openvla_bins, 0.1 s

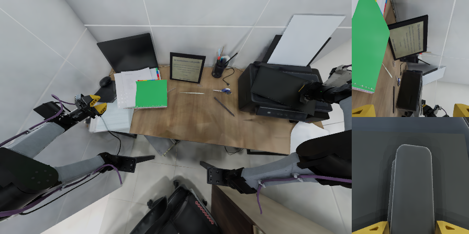R 666 -132 489, 44 -34 83, 86 43 -28, 28. L -396 -83 521, 67 -64 37, 3 -47 -88, 50. Camera 628, -6 -34 -94

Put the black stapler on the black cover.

128 128 129 128 129 128 0 128 128 128 128 128 128 136
